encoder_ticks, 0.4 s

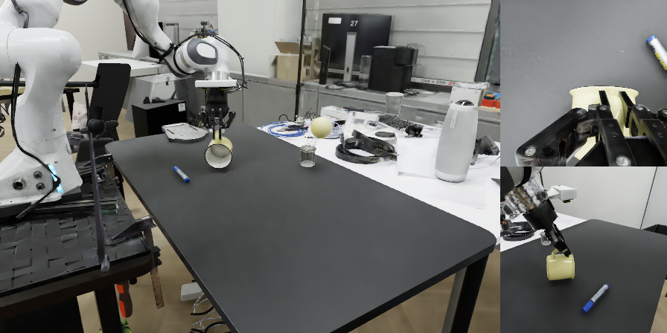R joints 61 42 -46 -113 13 123 -50, 516 93 123, -22 -41 -88, -86 51 -2, 17. Camera 20 -1013 492, 46 81 -37, 87 -49 -1
2740,2526,1528,767,2197,3449,1479,17

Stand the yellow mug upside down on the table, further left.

2700,2313,1546,538,2336,3698,1303,0
